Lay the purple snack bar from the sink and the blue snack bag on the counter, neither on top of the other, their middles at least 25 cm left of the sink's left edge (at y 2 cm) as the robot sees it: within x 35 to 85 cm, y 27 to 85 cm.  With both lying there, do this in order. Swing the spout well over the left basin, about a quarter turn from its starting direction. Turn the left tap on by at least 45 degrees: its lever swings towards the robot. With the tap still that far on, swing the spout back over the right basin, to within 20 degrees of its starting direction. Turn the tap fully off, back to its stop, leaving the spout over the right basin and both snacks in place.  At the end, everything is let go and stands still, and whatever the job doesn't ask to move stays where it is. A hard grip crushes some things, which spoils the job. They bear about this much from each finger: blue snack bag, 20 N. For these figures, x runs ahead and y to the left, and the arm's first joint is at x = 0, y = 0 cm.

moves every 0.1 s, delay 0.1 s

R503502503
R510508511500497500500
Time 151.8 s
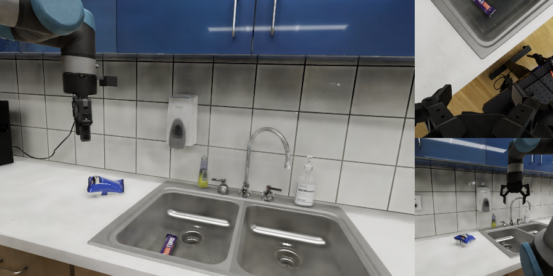C510 R423531395500600502559502420085

R521517523500493500500
R532528534500488500500
R541539542499486500500
R548551547499483500500
R552563549499481500500
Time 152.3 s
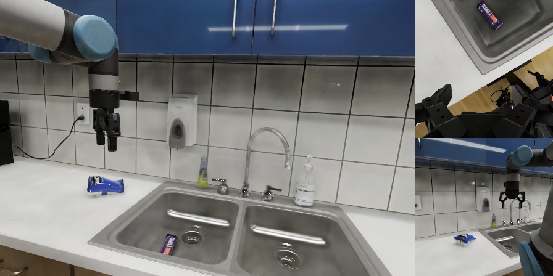C510 R437545410500600502573501431085

R554574548499479500500
R553584545499479500500
R550591539499479500500
R545596531499478500500
R538597523499479500500
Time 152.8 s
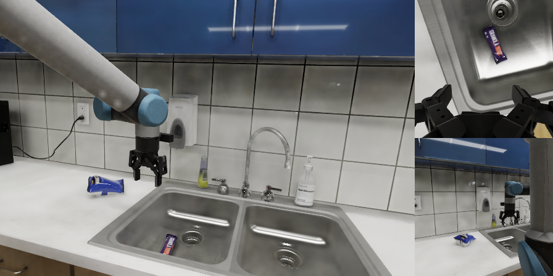C510 R460582430500600501591500459085

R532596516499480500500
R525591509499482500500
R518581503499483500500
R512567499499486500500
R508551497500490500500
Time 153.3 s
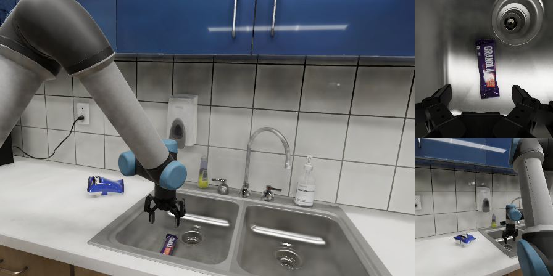C510 R471621435500600500599500487085

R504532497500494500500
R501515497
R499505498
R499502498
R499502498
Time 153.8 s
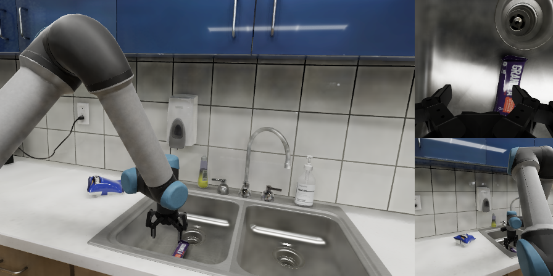C510 R472629435501600501600499492085

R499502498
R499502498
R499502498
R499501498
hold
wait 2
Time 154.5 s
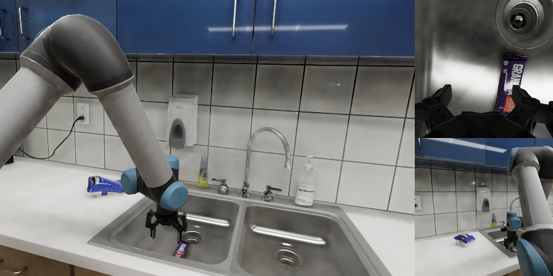C510 R472629435500600500600500492085

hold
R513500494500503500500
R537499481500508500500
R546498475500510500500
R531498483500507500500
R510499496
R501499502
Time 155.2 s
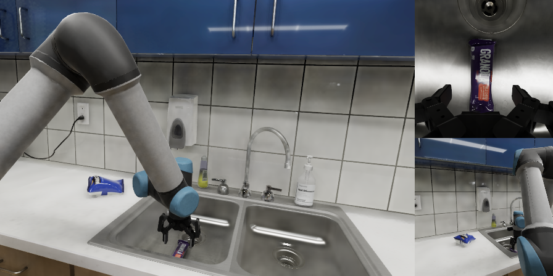C510 R484629428500600500598500482085

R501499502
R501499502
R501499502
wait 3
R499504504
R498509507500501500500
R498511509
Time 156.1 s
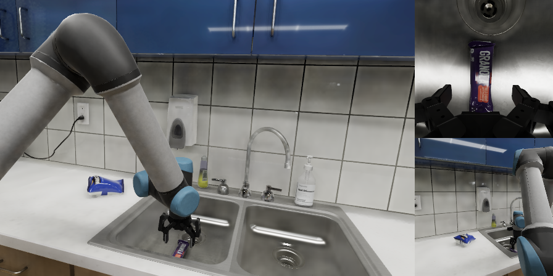C510 R484630429500600500598500482085

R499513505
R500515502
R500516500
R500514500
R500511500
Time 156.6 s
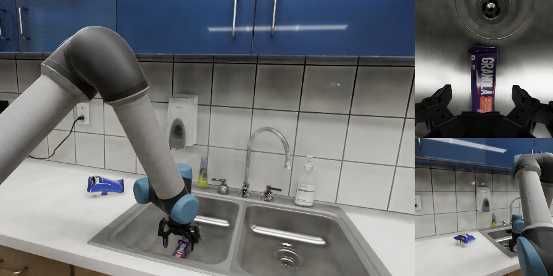C510 R484636430500600500598500481085

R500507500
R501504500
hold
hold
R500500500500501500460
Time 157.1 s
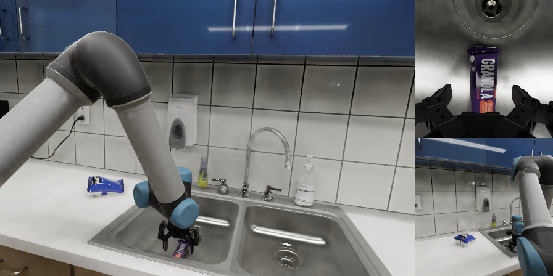C510 R484638430500600500598500481085

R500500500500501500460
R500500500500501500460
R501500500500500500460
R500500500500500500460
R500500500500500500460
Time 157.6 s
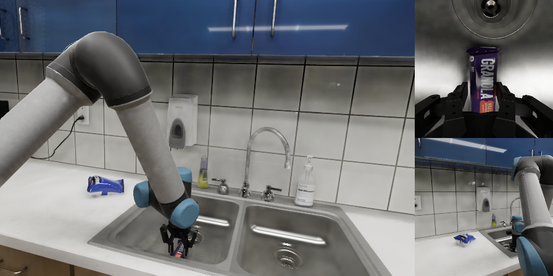C510 R484638430500600500598500481030

R500500500500500500470
R500500500500500500470
R500500500500500500470
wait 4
R500487500
R500474500
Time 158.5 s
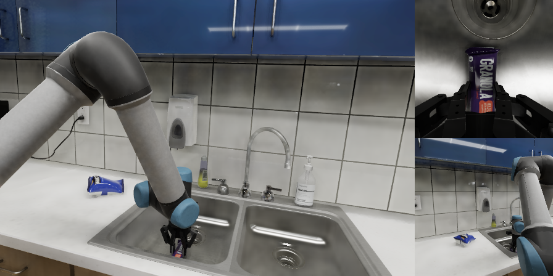C510 R484638430500600500598500481030

R500453500
R500443500
R500434500
R500434500
R492435499
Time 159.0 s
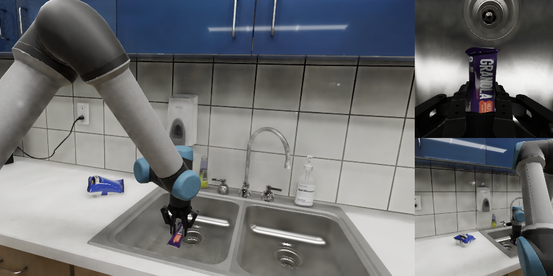C510 R484613430500600500598500481030

R485437498
R472442495
R464446493
R456452490
R453455490
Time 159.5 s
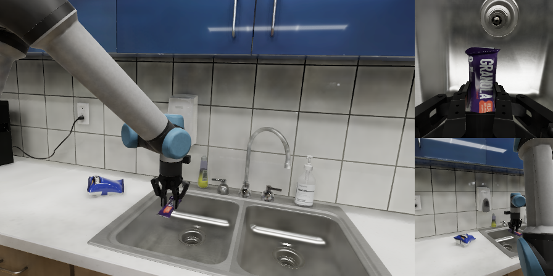C510 R471588428500600500598500481030

R450459489
R449460490
R448462489
R448463488
R466476492
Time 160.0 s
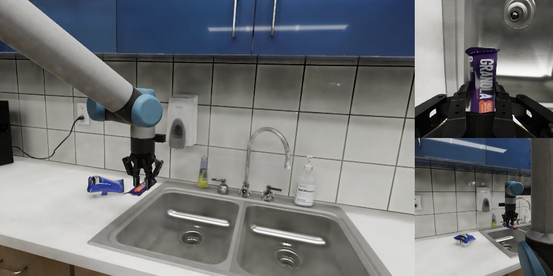C510 R449571423500600500598500481030

R485489496
hold
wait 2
R496500502500498500490
R487503509500491500490
R473508519500481500490
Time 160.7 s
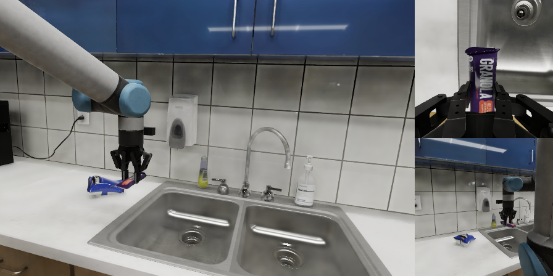C510 R444569422500600500599500484030

R458513529500471500490
R444518535500463500490
R430521537500456500490
R418524536500451500490
R409526532500448500490
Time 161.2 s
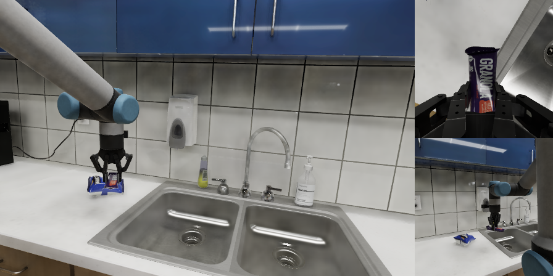C510 R417577436500600500591500541030

R402529526500447500490
R399530518500447500490
R400530510500449500490
R405528503500453500490
R414526497500458500490
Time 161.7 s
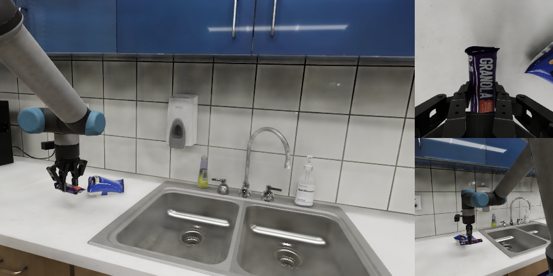C510 R372590443500600500532500595030

R428522493500465500490
R445517492500473500490
R466510495500483500490
R485504498500492500490
R496501501
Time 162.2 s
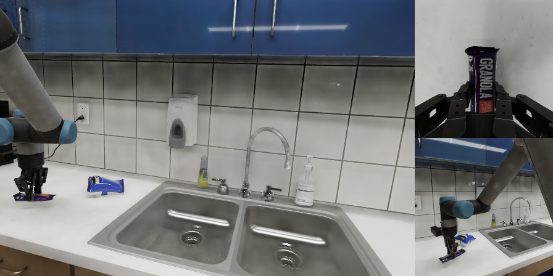C510 R350597440500600499494501600030

hold
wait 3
R500506501
R500512500
R500517500
R500518499
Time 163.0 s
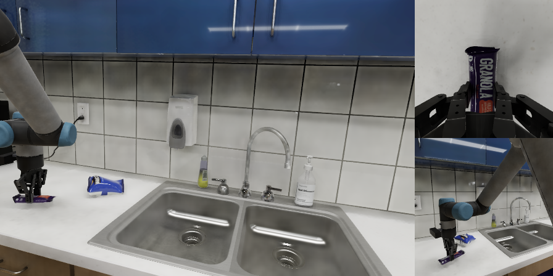C510 R350600440500600500494500600030

R500514499
R500510498
R500507498
R500505498500500500518
R500503498500500500518
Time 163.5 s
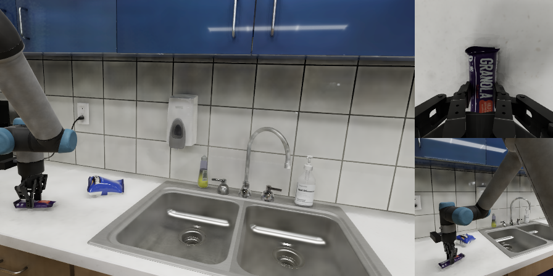C510 R350604440500600500494500600030

R500502498500500500518
R500501498500500500512
R500501498
hold
hold
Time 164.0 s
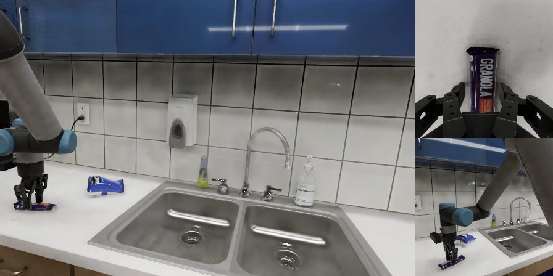C510 R350604440500600500494500600048

hold
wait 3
R500487500500500500537
R500474500500500500537
R507456507500495500535
R514448514500489500524
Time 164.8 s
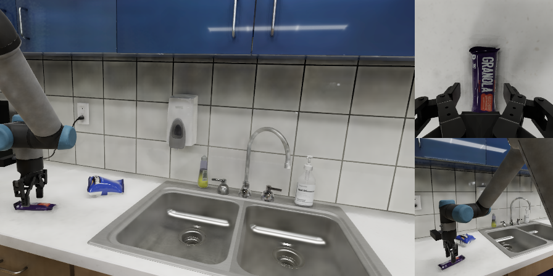C510 R350597440500600500493500600073

R526448525500484500512
R533454531501483500500
R525473523501489500500
R511487511501495500500
R501497501
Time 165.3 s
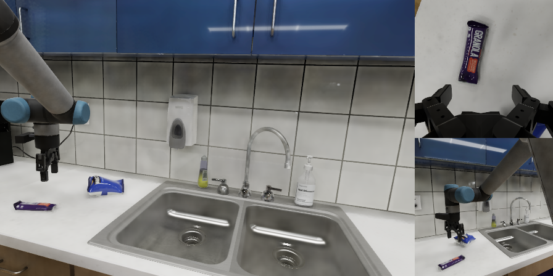C510 R360581449500600500473500596085

R501498501
R501498501
R501498501
R501499501
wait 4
R507500509500499500500
R525502531500496500500
R551506556500492500500
R574511572499488500500
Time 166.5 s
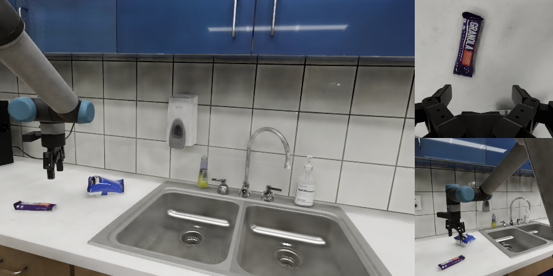C510 R368581459500600501469500595085

R585515572499487500500
R580516560499489500500
R557513539500493501500
R528508517499497501500
R507504503
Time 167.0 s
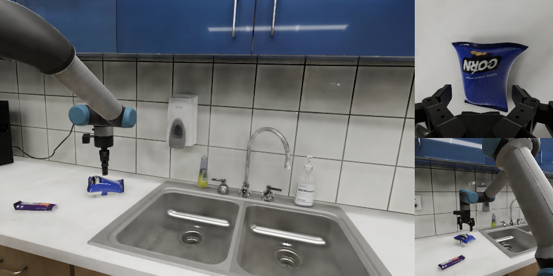C510 R398585483500600500455499589085

R499503499
R499503499
R499503499
R499503499
R499503499
R499502499
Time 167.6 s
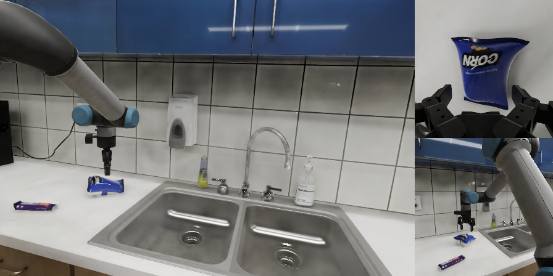C510 R398586483500600500455500589085

hold
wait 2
R498506503500498500500
R497511506500496500500
R497510506500496500500
R499510503
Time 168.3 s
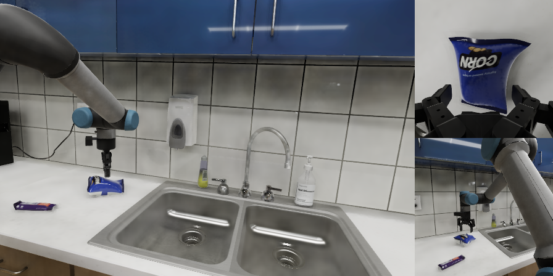C510 R397589484499600499452501588085

R500512502
R500516501
R500516501
R500516500
R500516501
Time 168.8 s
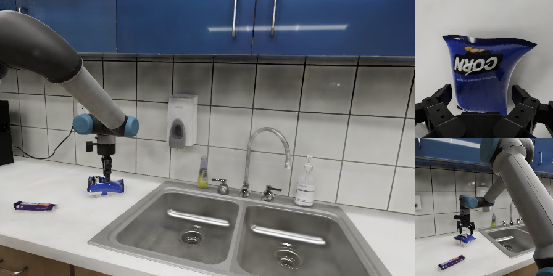C510 R397595484500600499452500588085

R500515500
R500512500
R500509500
R500505500501500500484
R500503500500500500484
